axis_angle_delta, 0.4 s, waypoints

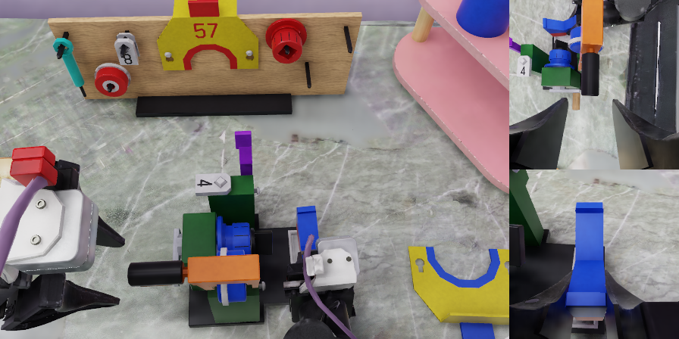R 242 -81 68, 98 7 -18, 9 -99 6, 26. L 142 118 310, 9 -81 -57, -99 -5 -9, 49. Camera 5 -10 706, 51 1 -86, 1 -100 -1

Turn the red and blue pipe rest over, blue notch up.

right position: 0.0 0.6 -0.3; rotation: 0.87 -0.34 -0.36 4.9; gripper: 1.4
left position: 0.0 0.0 0.0; gripper: 4.8
